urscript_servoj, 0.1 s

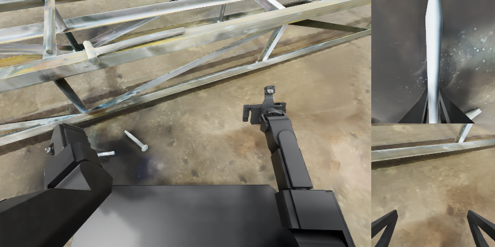R joints -5 9 -1 -84 -1 1 34, 600 -282 233, 82 -9 -56, -1 -99 15, 99. L joints 26 -6 46 45 15 52 -55, 456 428 64, 1 -4 -100, 99 11 0, 14. Torso joints 326. Base. Camera 218 23 764, 50 -2 -87, -1 -100 2
servoj([-0.0853, 0.1582, -0.0163, -1.4715, -0.0087, 0.0159, 0.5916]) # right
rq_move(3) # right
servoj([0.4548, -0.1087, 0.8030, 0.7813, 0.2657, 0.9009, -0.9662]) # left
rq_move(218) # left
set_torso([0.326])
set_base([0.000, 0.000, 0.0000])

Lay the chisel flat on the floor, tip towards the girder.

servoj([0.4515, -0.1056, 0.7972, 0.7856, 0.2596, 0.9018, -0.9673]) # left
rq_move(255) # left
set_base([0.000, 0.000, 0.0007])
